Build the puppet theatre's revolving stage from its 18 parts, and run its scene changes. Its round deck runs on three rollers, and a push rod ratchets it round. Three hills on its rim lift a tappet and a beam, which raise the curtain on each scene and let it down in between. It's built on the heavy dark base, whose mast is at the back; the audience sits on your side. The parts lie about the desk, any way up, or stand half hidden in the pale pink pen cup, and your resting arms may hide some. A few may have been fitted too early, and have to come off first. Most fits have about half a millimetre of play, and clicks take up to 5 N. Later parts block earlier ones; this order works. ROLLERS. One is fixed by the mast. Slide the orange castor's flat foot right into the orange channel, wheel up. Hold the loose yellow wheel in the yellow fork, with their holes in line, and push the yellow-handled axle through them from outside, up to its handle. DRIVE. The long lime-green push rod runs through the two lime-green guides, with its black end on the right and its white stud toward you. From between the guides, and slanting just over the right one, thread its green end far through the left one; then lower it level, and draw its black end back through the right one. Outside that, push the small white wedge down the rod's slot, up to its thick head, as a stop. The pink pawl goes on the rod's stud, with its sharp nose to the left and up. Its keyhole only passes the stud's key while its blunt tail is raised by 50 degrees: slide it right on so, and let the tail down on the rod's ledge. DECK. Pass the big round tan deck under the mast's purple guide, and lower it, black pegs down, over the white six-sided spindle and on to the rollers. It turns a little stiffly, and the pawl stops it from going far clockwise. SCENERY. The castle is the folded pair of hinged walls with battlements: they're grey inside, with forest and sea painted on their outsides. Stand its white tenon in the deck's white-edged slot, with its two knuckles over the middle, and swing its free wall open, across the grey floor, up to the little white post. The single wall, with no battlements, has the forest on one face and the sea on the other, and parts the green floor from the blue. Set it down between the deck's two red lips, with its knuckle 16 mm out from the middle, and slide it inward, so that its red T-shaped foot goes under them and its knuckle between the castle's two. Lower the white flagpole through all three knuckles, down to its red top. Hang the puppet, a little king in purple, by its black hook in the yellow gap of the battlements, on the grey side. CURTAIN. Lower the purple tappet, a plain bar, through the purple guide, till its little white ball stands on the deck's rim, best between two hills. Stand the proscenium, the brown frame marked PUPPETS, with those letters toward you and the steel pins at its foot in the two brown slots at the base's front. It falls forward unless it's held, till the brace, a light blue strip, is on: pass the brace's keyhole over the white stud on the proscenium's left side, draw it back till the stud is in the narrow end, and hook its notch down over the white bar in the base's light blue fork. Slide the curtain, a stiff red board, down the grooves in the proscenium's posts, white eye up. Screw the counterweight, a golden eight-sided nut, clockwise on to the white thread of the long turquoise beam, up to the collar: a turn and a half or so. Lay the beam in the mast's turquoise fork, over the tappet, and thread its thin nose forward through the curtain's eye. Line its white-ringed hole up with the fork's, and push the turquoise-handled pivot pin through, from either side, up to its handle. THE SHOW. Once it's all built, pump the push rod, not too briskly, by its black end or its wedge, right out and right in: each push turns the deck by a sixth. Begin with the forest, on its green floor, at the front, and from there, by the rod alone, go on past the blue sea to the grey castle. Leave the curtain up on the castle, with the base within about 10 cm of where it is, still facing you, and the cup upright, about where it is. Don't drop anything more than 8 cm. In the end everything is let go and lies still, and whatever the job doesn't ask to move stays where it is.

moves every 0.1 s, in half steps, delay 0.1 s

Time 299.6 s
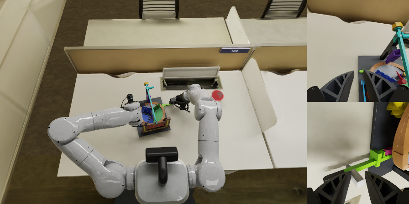C560 R534807423447583515416450478023e567699353 L468755393485577562597498525026e409683321

R494498499
R496498498
R496500498
hold
